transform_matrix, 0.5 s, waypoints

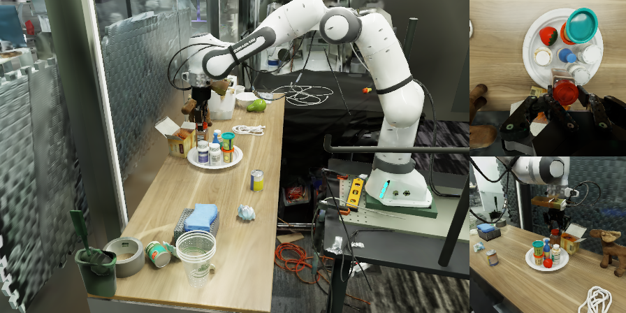R 699 -9 133, 0 2 -100, -14 99 2, 44. Camera 201 1320 769, 23 -85 -48, -96 -27 0
matrix: -0.990 -0.143 0.004 0.699 -0.143 0.990 0.017 -0.009 -0.007 0.017 -1.000 0.133; gripper: 0.044

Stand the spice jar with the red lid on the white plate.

matrix: -0.991 -0.135 0.002 0.696 -0.135 0.991 0.005 -0.012 -0.002 0.005 -1.000 0.106; gripper: 0.003
